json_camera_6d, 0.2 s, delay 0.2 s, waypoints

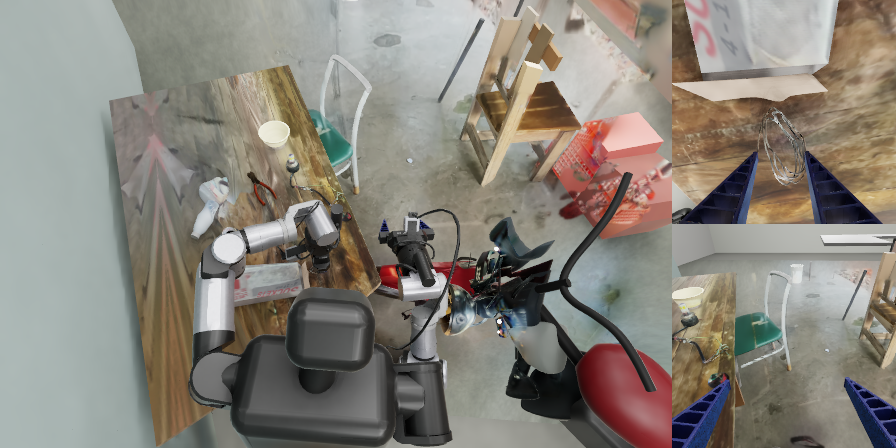R 210 -12 1185, -9 -68 73, 100 -7 6, 103. L -53 143 1250, -7 54 84, -16 -84 52, 45. Camera 1185, 2 -53 -85
{"right": {"position": [0.210, -0.012, 1.185], "rotation": [-0.009, -0.729, -0.685, 0.996, -0.066, 0.057], "gripper": 0.103}, "left": {"position": [-0.053, 0.143, 1.250], "rotation": [-0.984, 0.098, -0.149, -0.162, -0.837, 0.522], "gripper": 0.045}}

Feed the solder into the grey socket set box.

{"right": {"position": [0.210, -0.012, 1.185], "rotation": [-0.009, -0.729, -0.685, 0.996, -0.066, 0.057], "gripper": 0.103}, "left": {"position": [-0.064, 0.136, 1.255], "rotation": [-0.975, 0.151, -0.161, -0.214, -0.829, 0.517], "gripper": 0.030}}
